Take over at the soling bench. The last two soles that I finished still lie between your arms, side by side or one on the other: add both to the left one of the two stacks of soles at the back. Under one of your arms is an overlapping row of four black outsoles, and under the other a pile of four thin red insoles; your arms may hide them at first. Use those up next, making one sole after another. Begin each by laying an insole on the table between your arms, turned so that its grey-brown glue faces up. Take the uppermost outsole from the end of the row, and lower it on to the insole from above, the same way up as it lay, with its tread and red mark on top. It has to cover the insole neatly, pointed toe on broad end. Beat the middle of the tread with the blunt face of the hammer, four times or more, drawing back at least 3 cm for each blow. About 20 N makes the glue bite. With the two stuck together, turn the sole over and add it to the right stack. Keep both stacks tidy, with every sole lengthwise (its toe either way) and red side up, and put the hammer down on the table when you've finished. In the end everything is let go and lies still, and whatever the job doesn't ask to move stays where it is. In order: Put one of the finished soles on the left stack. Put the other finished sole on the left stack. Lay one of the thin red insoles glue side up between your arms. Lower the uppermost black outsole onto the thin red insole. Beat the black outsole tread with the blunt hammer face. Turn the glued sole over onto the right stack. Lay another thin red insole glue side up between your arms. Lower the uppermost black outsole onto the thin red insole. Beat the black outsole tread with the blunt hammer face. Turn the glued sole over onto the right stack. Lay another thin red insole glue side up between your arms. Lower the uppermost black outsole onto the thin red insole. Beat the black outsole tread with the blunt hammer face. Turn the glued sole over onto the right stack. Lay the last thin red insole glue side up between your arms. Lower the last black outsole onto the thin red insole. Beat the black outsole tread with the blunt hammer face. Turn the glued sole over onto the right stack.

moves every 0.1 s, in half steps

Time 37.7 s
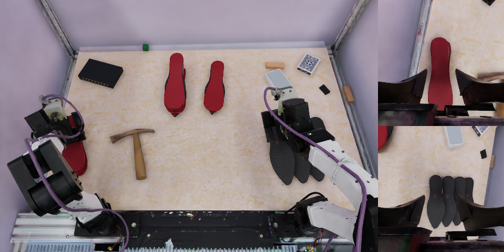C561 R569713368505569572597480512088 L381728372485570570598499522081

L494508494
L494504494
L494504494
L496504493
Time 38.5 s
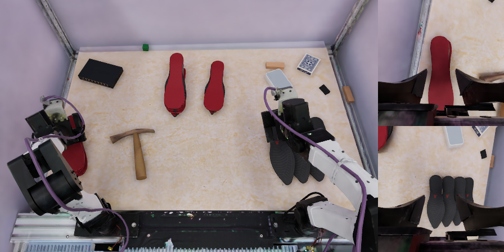C561 R569713368505569572597480512088 L381729371484570570598500522081

L497498499
L497498499
hold
hold
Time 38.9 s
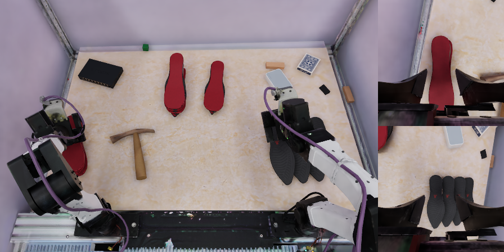C561 R569713368505569572597480512088 L381729371483570570597501522081

hold
L500500500
L500502500
hold
L501504502
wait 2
L502504499
L502504499
L502504499
L502504499
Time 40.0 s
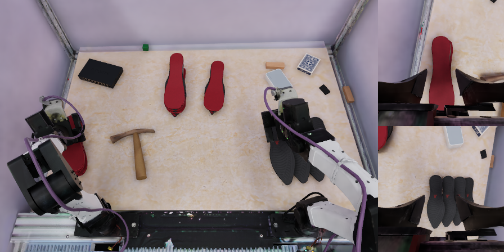C561 R569713368505569572597480512088 L380729371483570570597501522081

hold
hold
hold
hold
hold
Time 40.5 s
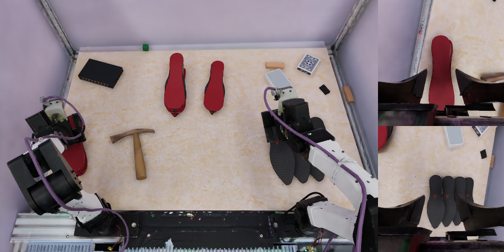C561 R569713368505569572597480512088 L381729371483570570597501522081

L501500502500500500460
L501500502502500499460
L500500500500500500461
L500500500500500500477
